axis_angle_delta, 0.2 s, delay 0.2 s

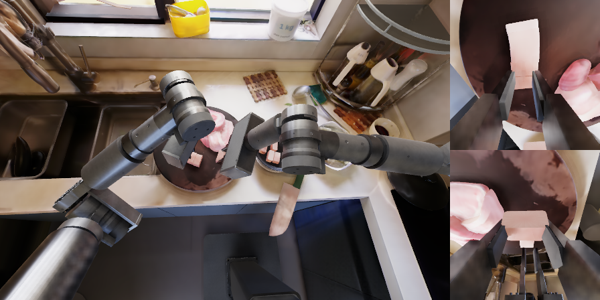R 460 143 117, 14 39 -91, -95 32 0, 32. L 482 243 100, 2 5 -100, 91 -41 0, 17. Camera 249 172 654, 40 -6 -92, -4 -100 5

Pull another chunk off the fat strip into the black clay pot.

right position: 3.2 -7.9 -0.1; rotation: -0.85 0.43 0.30 1.9; gripper: 3.0
left gripper: 1.6
